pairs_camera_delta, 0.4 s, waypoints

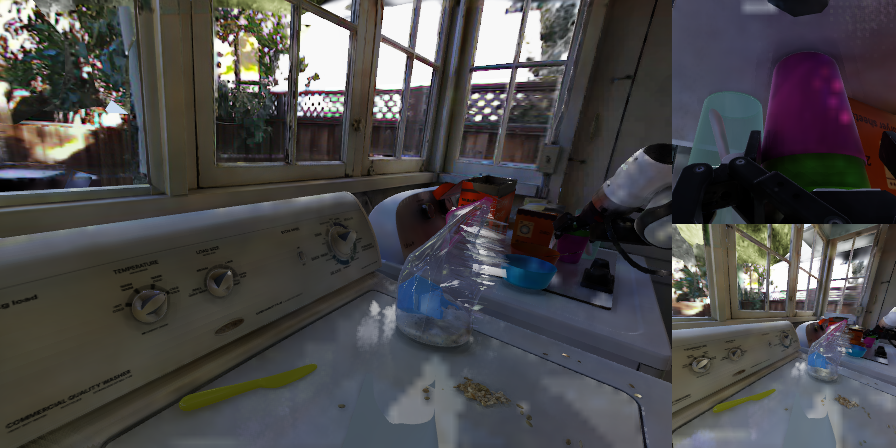R 685 43 942, 6 54 84, -99 -11 13, 88. Camera 313, 7 -96 -26

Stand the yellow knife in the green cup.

position x=-48 y=-56 z=-164 rotation rx=-12.0 ry=+5.8 rz=+4.6 grip=+1
